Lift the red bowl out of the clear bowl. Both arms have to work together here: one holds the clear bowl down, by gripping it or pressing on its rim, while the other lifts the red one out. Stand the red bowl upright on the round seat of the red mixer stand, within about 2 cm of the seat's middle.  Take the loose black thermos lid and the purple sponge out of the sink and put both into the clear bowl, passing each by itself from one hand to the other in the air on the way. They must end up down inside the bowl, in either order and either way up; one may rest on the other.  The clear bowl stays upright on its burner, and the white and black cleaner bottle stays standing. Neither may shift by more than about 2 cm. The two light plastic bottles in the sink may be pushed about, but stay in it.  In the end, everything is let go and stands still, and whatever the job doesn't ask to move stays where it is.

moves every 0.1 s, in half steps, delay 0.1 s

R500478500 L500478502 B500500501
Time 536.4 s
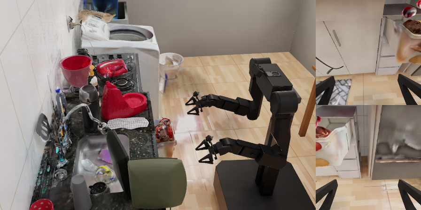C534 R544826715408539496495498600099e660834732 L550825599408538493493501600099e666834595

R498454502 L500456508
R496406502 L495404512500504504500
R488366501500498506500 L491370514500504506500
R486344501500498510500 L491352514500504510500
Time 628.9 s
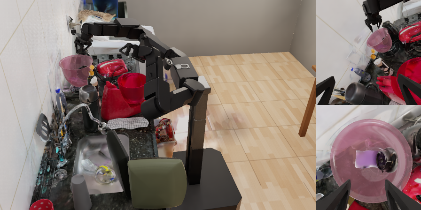C534 R371731739458591494540525588056e456697773 L452695661420527554558560555099e498714563

hold
hold
hold
hold
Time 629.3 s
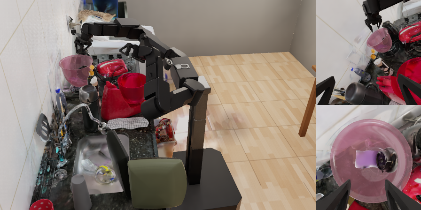C534 R371731739458591494540525588056e456697773 L452695661420527554558560555099e498714563

done
